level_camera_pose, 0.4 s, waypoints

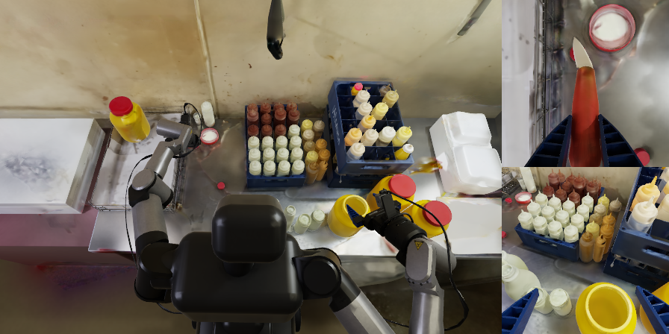R 389 942 348, -29 59 76, 93 -3 38, 102. L -287 1154 718, 1 93 36, 100 -3 5, 27. Camera 1343, 0 89 46, 100 0 0
R597736337471559576593497538102 L428788430501593536600497505027

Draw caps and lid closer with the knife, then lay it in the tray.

L429791424501593536600497505000
